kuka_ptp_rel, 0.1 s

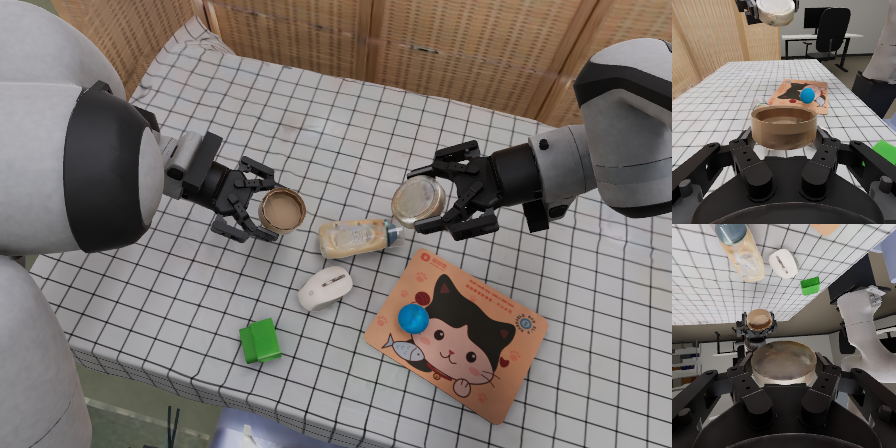R joints -4 17 10 -118 60 97 6, 477 13 253, -35 85 -38, -94 -34 11, 73. L joints 2 28 23 -127 -67 92 114, 463 228 116, 3 -93 -38, -100 -2 -2, 69. Camera 111 17 860, 44 14 -89, 30 -95 0

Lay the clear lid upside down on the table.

R: PTP_REL {A1 1.83, A2 1.12, A3 -0.58, A4 3.49, A5 -6.99, A6 -0.15, A7 2.97}
R: GRIP(32.6)
L: PTP_REL {A1 0.30, A2 1.66, A3 -0.20, A4 0.93, A5 -0.06, A6 1.15, A7 0.77}
L: GRIP(29.6)
